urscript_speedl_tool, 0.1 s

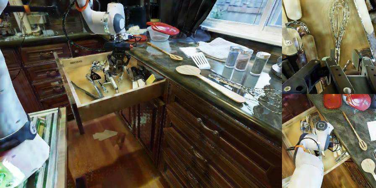R -128 390 859, 0 100 -2, -100 0 2, 31. Camera 293, 0 55 83, 100 0 0

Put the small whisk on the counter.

speedl(in_tool([0.002, -0.001, 0.058, 0.00, 0.00, 0.00]), a=5)
rq_move(161)
